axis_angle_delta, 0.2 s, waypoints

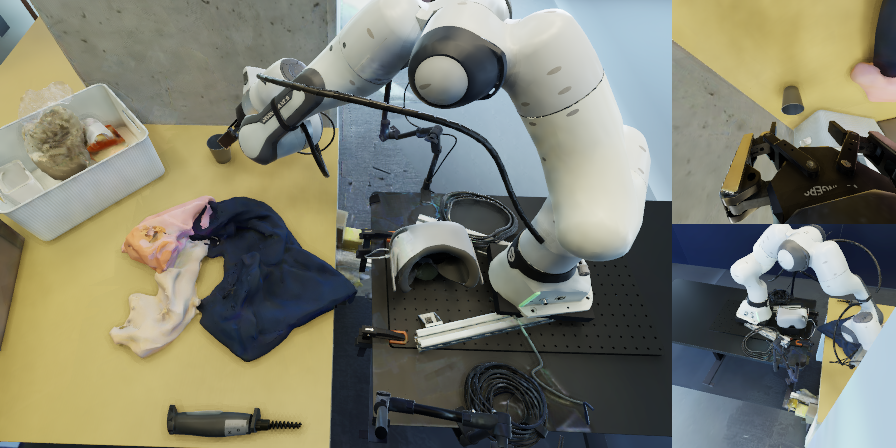R 728 -328 137, 59 -26 -76, 41 91 0, 87. Camera 394 411 889, 4 -53 -85, -100 -8 0

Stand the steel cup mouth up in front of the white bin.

position: 0.0 -0.1 -0.2; rotation: -0.42 0.89 -0.19 0.2
